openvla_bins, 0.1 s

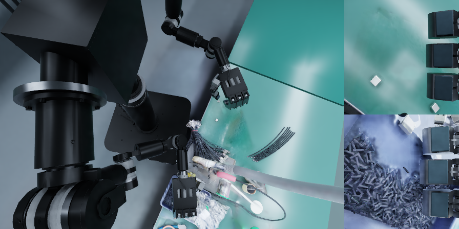R 83 416 814, -4 27 96, 58 -78 25, 25, tips -111 -68 128, -98 -98 125, -74 -116 125, -52 -135 119. L 274 -78 887, 2 20 98, 83 54 -13, 31, tips -112 68 129, -100 102 127, -78 123 128, -54 140 120. Base. Camera 920, 0 -32 -95

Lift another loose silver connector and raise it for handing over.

128 128 128 128 128 128 55 128 128 128 128 128 128 128 128 128 128 128 128 128 128 128 128 128 128 68 128 128 128 128 128 128 128 128 128 128 128 128 128 128 128
